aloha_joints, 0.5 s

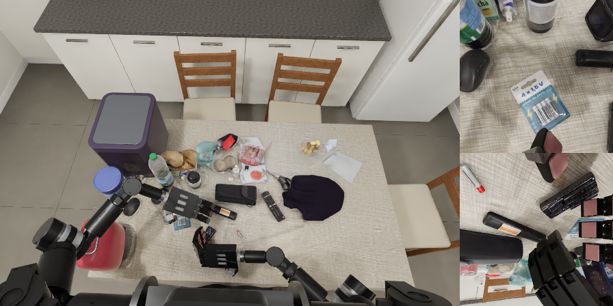R joints 113 -90 -141 -71 -83 -42 38, 282 56 65, -12 41 -90, 63 73 25, 71, tips -28 91 161, -15 165 190, -20 186 163, -16 207 136. L joints 35 68 142 69 70 73 84, 404 220 105, -72 -7 -69, -55 66 50, 115, tips -31 -93 163, 46 -215 210, 42 -241 185, 42 -259 153. Camera 79 -17 1371, 47 1 -88, 3 -100 0
[0.612, 1.190, 2.485, 1.200, 1.227, 1.279, 1.466, 0.94, -0.031, -0.093, 0.163, 0.046, -0.215, 0.210, 0.042, -0.241, 0.185, 0.042, -0.259, 0.153, 1.969, -1.579, -2.467, -1.245, -1.450, -0.734, 0.671, 0.61, -0.028, 0.091, 0.161, -0.015, 0.165, 0.190, -0.020, 0.186, 0.163, -0.016, 0.207, 0.136]

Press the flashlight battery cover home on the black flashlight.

[0.630, 1.189, 2.489, 1.266, 1.268, 1.250, 1.416, 0.94, -0.031, -0.093, 0.163, 0.046, -0.215, 0.210, 0.042, -0.241, 0.185, 0.041, -0.259, 0.152, 1.969, -1.579, -2.467, -1.245, -1.450, -0.734, 0.671, 0.60, -0.028, 0.091, 0.161, -0.015, 0.166, 0.191, -0.020, 0.186, 0.163, -0.016, 0.207, 0.137]
